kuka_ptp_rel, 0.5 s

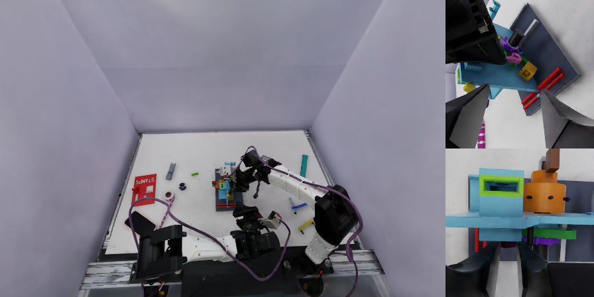R joints 33 102 75 -35 -35 -50, 301 -19 119, 1 70 -72, 100 2 3, 19. L joints -84 106 64 -8 -66 8, 200 -54 140, 94 -16 -30, -34 -52 -78, 60. Camera -55 41 878, 62 -2 -79, -4 -100 0

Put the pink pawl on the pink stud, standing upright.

R: PTP_REL {A1 -2.04, A2 -2.17, A3 1.30, A4 -5.80, A5 -1.75, A6 -2.94}
R: GRIP(19.0)
L: GRIP(60.0)
